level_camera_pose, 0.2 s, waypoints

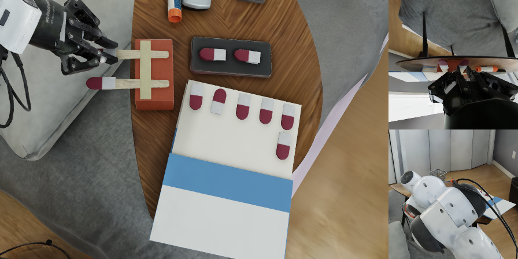R -136 584 304, 63 78 4, -4 -2 100, 25. Camera 629, 3 96 27, 100 -3 0
R466646326563578504496498600025

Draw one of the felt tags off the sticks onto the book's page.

R464646326563578503496499600000
